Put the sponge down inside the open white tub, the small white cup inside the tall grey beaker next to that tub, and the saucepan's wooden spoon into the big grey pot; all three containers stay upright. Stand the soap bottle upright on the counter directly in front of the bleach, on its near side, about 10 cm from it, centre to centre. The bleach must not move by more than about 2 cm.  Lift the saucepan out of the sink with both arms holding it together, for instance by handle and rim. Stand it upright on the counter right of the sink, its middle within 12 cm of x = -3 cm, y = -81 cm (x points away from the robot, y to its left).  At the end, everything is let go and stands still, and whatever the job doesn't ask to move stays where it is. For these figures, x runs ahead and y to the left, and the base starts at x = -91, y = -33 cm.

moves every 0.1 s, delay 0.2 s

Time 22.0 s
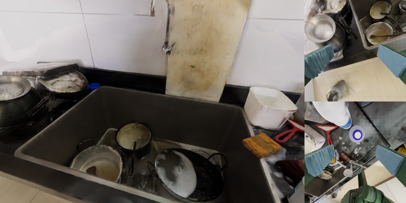C534 R652537308500600500549500413082e653484228 L379553321500583555578534448086e319548284 E500534

hold
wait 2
R494503502500499500500e500501502
R479510506499494499500e500500508
R459520510498489499500e500500515
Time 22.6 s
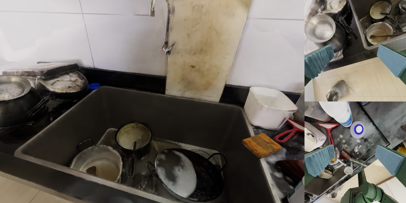C534 R650536307501600500549499413082e652483229 L379553321500583555578534448086e319548284 E500534

R442528510497484498500e500501523
R430535505497480498500e500501528
R423539496497477498500e500502531
R422540485497476498500e500503533
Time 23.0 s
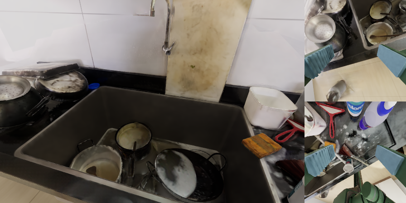C534 R631545311503600497564496424082e652483235 L379553321500583555578534448086e319548284 E500534

R426539476498476498500e499505533
R435537469499476499500e499505531
R447533466500478500500e499506527
R461527467500482500500e499506523
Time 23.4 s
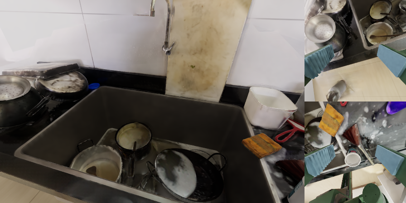C534 R599561303507600496586492450082e652484248 L379553321500583555578534448086e319548284 E500534

R473520473500487500500e499505518
R485512484500492500500e499503511
R495504494500497500500e500501504
hold
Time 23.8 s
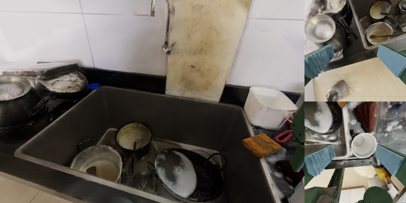C534 R584571291508600498596492472082e651486256 L379553321500583555578534448086e319548284 E500534

hold
hold
hold
R500507501500500500481
R500513501500500500481
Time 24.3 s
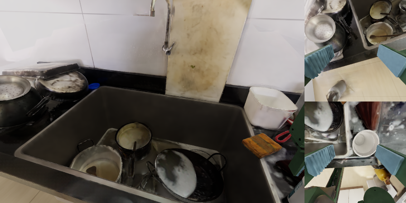C534 R583572290508600498596492473082e651486257 L379553321500583555578534448086e319548284 E500534

R500511500500500500492
R500511500500500500479
R500513501500500500480
R500511500500500500492
